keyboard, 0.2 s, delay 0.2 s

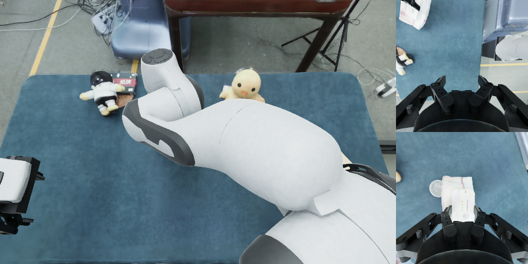R -83 734 297, 1 98 -18, -53 -15 -84, 57. L -364 548 73, -2 100 -3, 0 -3 -100, 85. Camera 851, 0 92 39, 100 0 0

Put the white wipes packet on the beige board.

R> d23 r1 s1 k1 e1 j1 x40 L> d2 f1 w2
